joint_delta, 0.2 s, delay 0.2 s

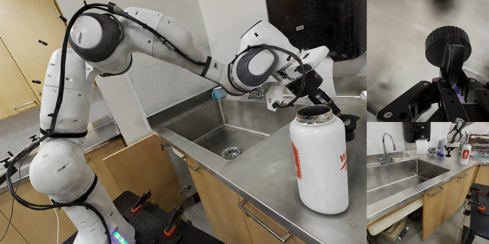R joints -17 32 -30 -103 -2 157 32, 529 -551 119, 14 -48 -87, 94 33 -3, 17. Camera -67 -581 400, 65 69 -31, 61 -72 -32

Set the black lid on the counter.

R478546522515525535508483
